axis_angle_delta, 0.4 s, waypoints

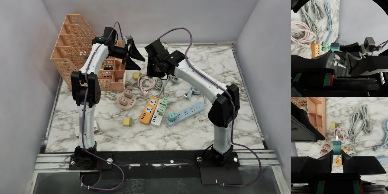R 381 5 200, 60 20 -77, 3 -97 -23, 26. L 434 62 217, -4 -94 -33, 6 -33 94, 64. Camera -180 46 948, 50 -1 -87, -2 -100 0

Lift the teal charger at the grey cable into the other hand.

right position: 0.2 1.0 3.2; rotation: 0.78 -0.59 0.21 5.9; gripper: 0.0
left position: -0.2 0.0 1.0; rotation: -0.18 -0.98 0.06 2.5; gripper: 6.5
